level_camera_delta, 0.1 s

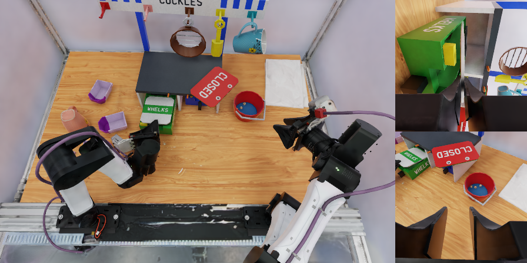R 250 594 332, -53 21 82, 84 0 54, 33. L -148 778 431, -17 20 97, 1 -98 20, 5. Camera 855, 1 89 46, 100 -2 0

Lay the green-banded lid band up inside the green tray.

R500500500500500500501 L501500508501500500495
